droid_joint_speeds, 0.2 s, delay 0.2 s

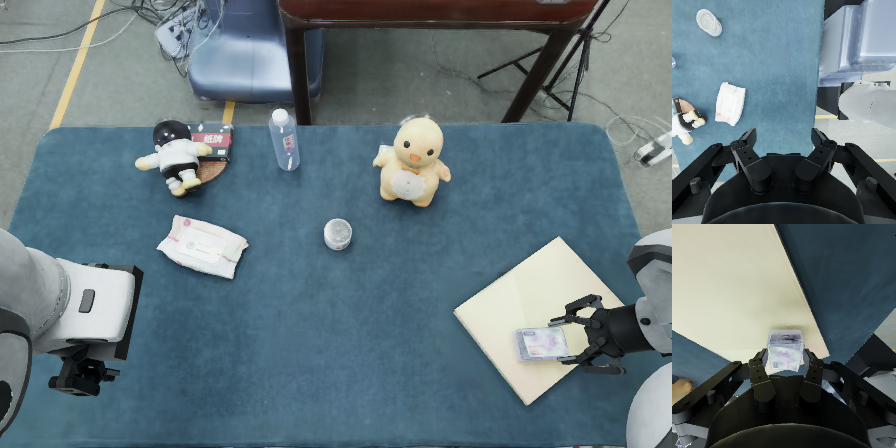R joints 2 22 -43 -137 41 121 -29, 334 -465 59, -4 49 -87, -100 -2 3, 55. L joints 0 -40 -1 -154 0 112 46, 326 249 303, -3 2 -100, -100 2 3, 85. Camera 245 -33 851, 39 -1 -92, -2 -100 0

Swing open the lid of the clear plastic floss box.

[0.18, -0.63, 0.03, -0.53, -1.59, 0.82, 1.55, 0.83, 0.00, 0.00, 0.00, 0.00, 0.00, 0.00, 0.00, 0.00]
